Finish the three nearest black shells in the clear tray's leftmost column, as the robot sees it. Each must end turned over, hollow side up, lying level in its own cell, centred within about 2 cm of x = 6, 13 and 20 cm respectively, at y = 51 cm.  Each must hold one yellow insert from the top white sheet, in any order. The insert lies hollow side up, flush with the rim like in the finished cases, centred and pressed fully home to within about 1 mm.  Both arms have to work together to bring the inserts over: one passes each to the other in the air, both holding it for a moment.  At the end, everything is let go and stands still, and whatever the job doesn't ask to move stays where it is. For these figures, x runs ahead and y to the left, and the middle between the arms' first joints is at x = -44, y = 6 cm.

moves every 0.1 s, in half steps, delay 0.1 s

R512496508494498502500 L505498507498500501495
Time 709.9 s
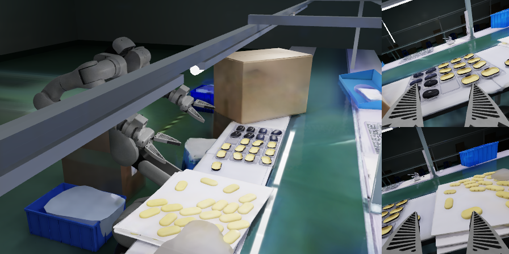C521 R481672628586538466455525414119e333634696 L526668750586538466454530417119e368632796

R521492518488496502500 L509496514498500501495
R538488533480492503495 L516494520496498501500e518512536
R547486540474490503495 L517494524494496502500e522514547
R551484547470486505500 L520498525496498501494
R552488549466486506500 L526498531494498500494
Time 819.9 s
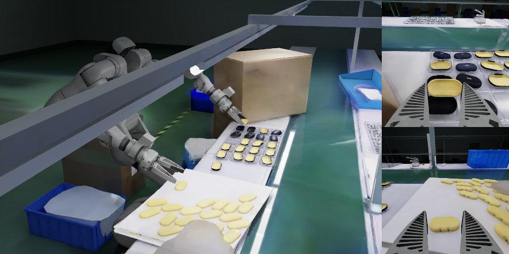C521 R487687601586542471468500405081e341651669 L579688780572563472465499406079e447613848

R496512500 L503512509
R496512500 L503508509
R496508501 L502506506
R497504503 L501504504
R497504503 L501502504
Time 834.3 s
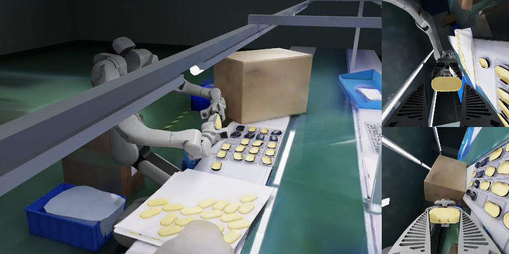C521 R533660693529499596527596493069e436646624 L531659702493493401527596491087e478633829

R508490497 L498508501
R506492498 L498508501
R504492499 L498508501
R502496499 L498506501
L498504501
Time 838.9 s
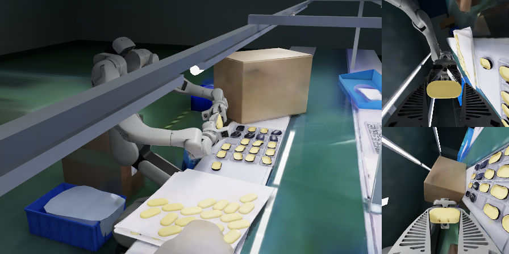C521 R534659692530499596529596492068e436645623 L531660695491495401527596493086e482633825

hold
L503500501498498501500
L504500500
hold
hold
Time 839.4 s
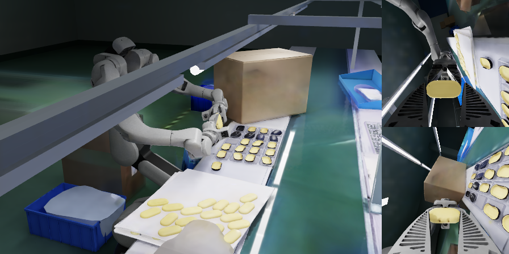C521 R534659692530499596529596492068e436645623 L532660695491494401527596492086e482634825

L501498502498498501481
L501498502498498501481
L502502499500498500490
L502502499500500500490
L502502499500500500490
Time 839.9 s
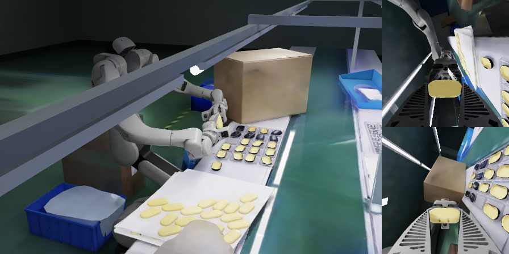C521 R534659692530499596528596492068e436645623 L532659695492493401527596492077e481634825

L501500502
hold
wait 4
R500498500500500500514
R502498499500500500509
R505498496500500500506
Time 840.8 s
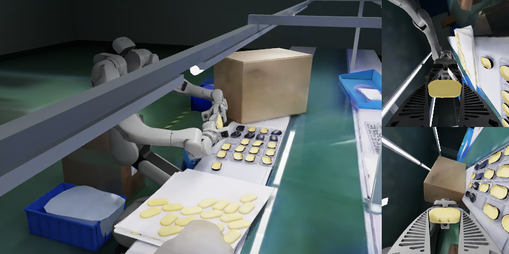C521 R534659692530499596528596492074e436645623 L532659695492493401527596491077e481634825

R508498493
R512498487e513480489 L493504511
R517494483e517474487 L487508522
R522488466 L487512539501498504490
R514496463 L492516552504496505490
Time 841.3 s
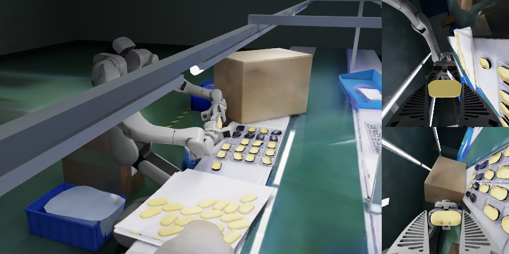C521 R536657689529498596528596494077e438642621 L531661700493494400527596493077e478632828

R508504457497508499500 L499518562506490517490
R505498451497514499500 L505518564510484526490
R499506451498520501505 L499526562514482531490
R494514455498522501505 L496530559512482534490
R487522460497520503509e424508468 L499532554511480534490
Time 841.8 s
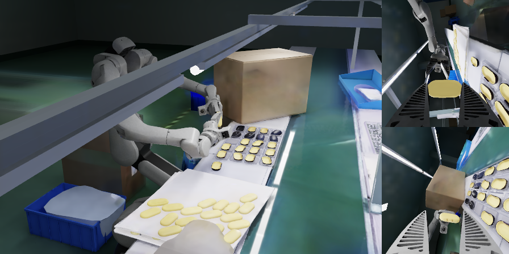C521 R538654679540497592529595490081e431641617 L534663715508501400507600502077e470623837

R489524464497518503507e428502471 L502530551511478534490
R491520465496516501510 L500530547511478534490
R493516470498514501507 L498534546509480535490e450480525
R494516477498510501509 L494538543507478536490e443496523
R495514481498506501507 L498526541502476535490
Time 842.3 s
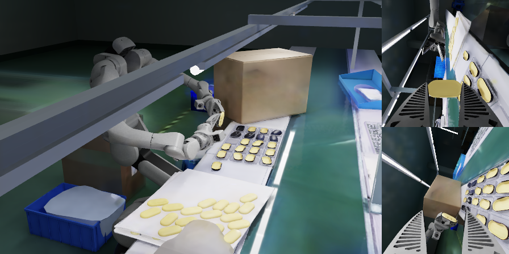C521 R535656672550498587527595487094e418642613 L538666726525512404482598508077e460614844

R499510485 L498530541502476535490
R502506493 L500526540500476536490
R502504495 L501524538500474534490
R502504495 L503524537499474532490e442496515
R502504495 L505520537497474533490
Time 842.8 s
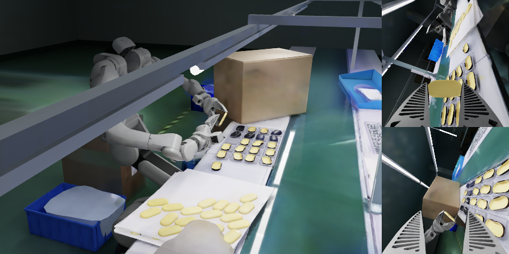C521 R535657671551498586526595486099e416642612 L541670737542524413451587501077e445610849

R502504495 L509516537497472531490
R503504497 L508516538495472532490
L507516536494472530490
L509516535494472530490
L509514535494472530490
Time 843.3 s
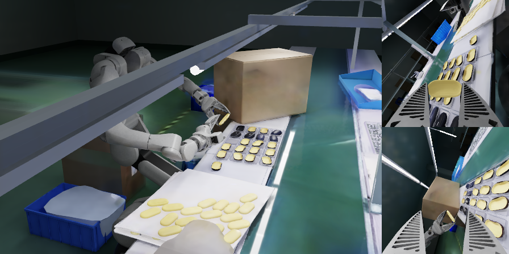C521 R535657670552498586526595486099e416642612 L545672745554533422434573485077e435608851

L509514535493472528490
L509516535491470527490
L511514534491470527490e463512499
L513512536490470525490e467516497
L517504534489470523490
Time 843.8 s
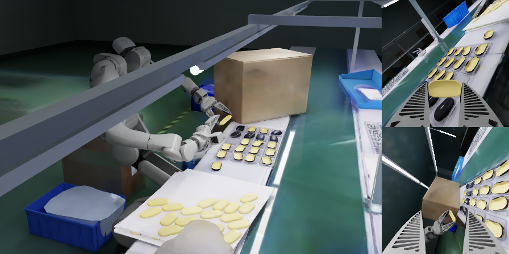C521 R535657670552498586526595486099e416642612 L548676755563543435425554462077e427607852

L519504534489470523490
L519504534487470522490
L519504534487468522490
L521506535489468521490
L521506533488470519490
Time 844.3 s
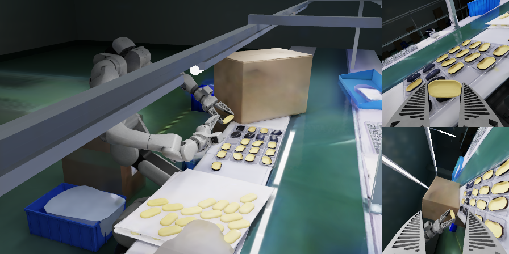C521 R535657670552498586526595486099e416642612 L554679765570552451431531434077e424611851

L521506535485470518490
L521506535485468518490
L525506538487468517490
L525506538487468517490
L523514540487470516490e512548485
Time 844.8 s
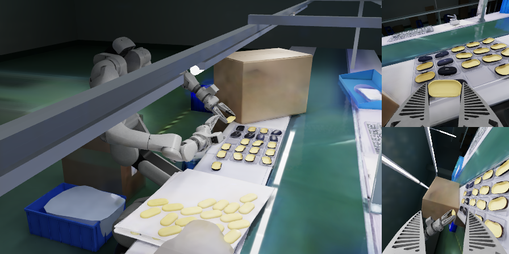C521 R535657670552498586526595486099e416642612 L559682775572560465449511415077e425617849

L523518539488474513490e507546485
L517514528488480509490
L514512520493488505490
L508516516495494504490
L505516513
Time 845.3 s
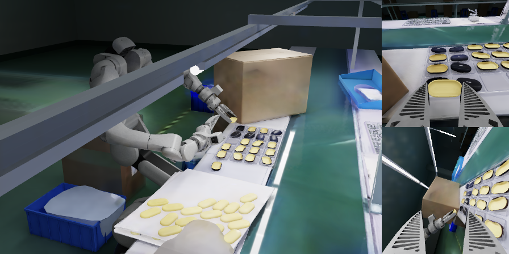C521 R535657670552498586526595486099e416642612 L563687784572563472462502407077e427624847

L505512507498498501490
L505510509
L505508509498496501490
L504506505
L503506503
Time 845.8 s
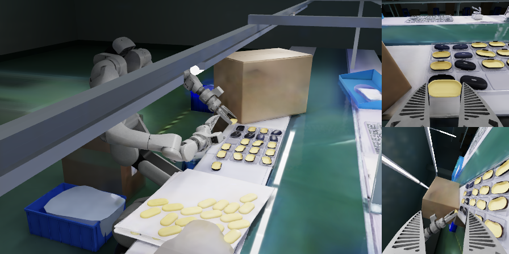C521 R535657670552498585526595486099e416642612 L564689786572563473464502407077e427624847

L503508503
L503506503
hold
hold
hold
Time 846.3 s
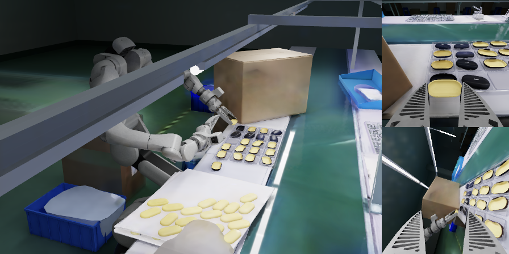C521 R535657670552498585526595486099e416642612 L564690787572564473464501407077e427625847

hold
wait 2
L516498496498498501490
L530494493
L538496488499498498490
L540504487
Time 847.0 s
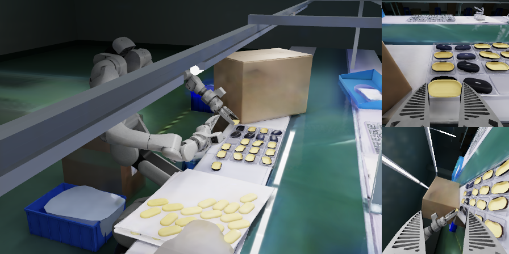C521 R535657670552498585526595486099e416642612 L568691786572564473465500406077e431626847

L537506491499498496490
L534506494
L523512498
L515512501
L508510499
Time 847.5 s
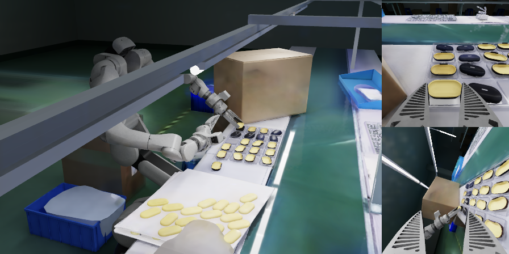C521 R535657670552498585526595486099e416642612 L574696784573563474466500406077e437628846

L506506500
L506500498499500498514
L504498499499500498511
L504496499500500500507
hold
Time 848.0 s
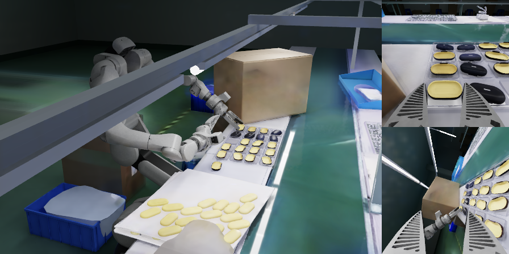C521 R535657670552498585526595486099e416642612 L575697784574562474466500406086e437628845

L499488498
L499478498
L501478497
L499484496
L502492495500502500473
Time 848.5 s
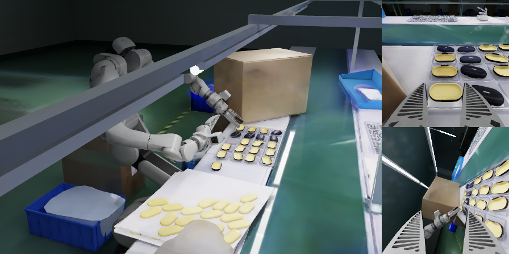C521 R535657670552498585526595486099e416642612 L575694785574562474467500406086e437628846

L504500494501502502473
L503508497501502502472
L501514497501500502485
L501516497500500500494
L504512500
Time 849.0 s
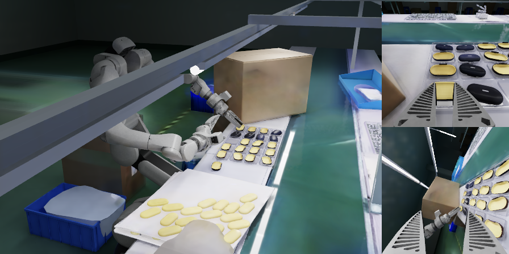C521 R535657670552498585526595486099e416642612 L575696784573563473466500406041e439628846

L503512501
L501514502
L501510502
L501510502
L499510503
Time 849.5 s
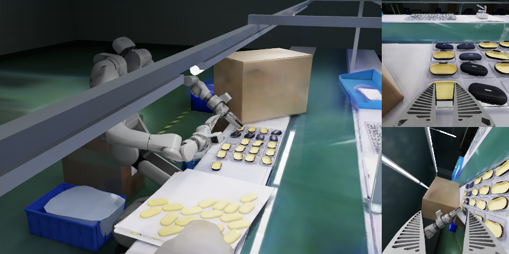C521 R535657670552498585526595486099e416642612 L576698784573563473466500406041e439628845

L501504502
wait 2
L500496500
L500488500
L496474501
L495462498
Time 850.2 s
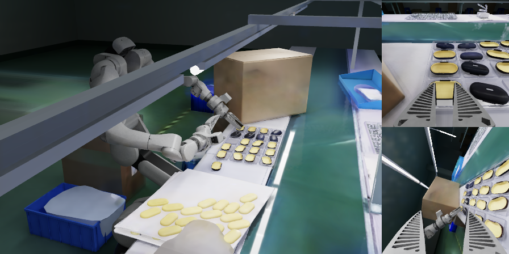C521 R535657670552498585526595486099e416642612 L576697784573563474466500406041e438628845

L484456497501500502512
L477450500501500502512
L470456500500502500530
L468464499500502500525
L469474497499502503536
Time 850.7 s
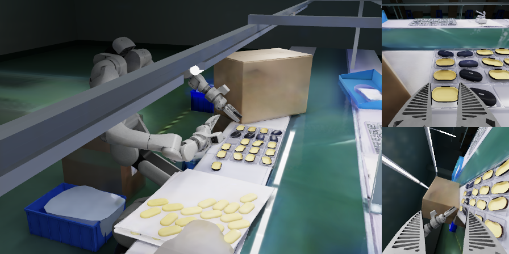C521 R535657670552498585526595486099e416642612 L571684785574562474466501406074e434626847

L474480499501500502526
L485492499501500502512
L492498496
L497500497
L497500497
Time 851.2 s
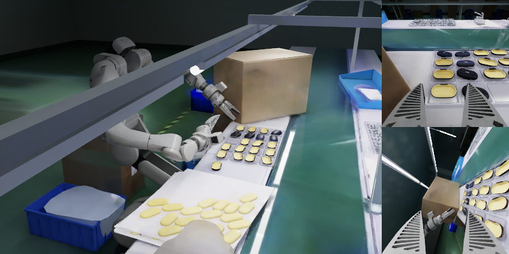C521 R535657670552498585526595486099e416642612 L568682786573563474466500406099e432625847

L497500497
L497500497
hold
hold
hold
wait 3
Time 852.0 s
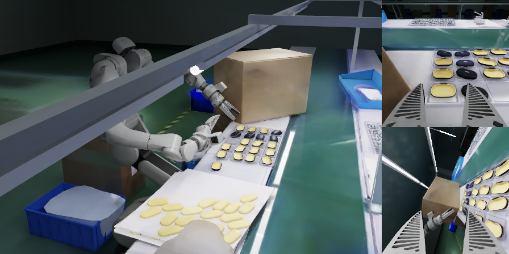C521 R535657670552498585526595486099e416642612 L568682786573563474466500406099e431625847

hold
hold
hold
hold
hold
